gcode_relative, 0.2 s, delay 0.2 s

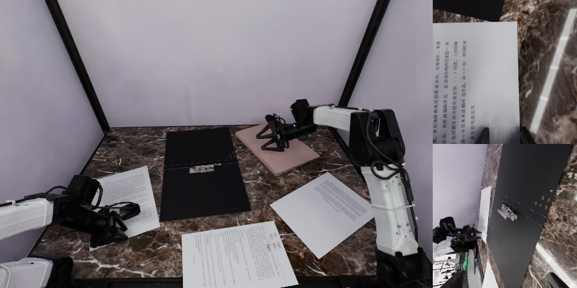R 472 -160 116, -2 92 -39, 25 -37 -89, 78. L 164 305 14, 19 -45 -87, -93 -37 -1, 28. Camera -185 2 657, 77 1 -64, 0 -100 -2

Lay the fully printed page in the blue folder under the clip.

T1 G91 G1 X0.0 Y0.0 Z0.0 A0.0 B0.0 C0.0 S78.4
T2 G91 G1 X-0.4 Y0.1 Z-0.2 A-0.2 B0.2 C0.2 S13.0
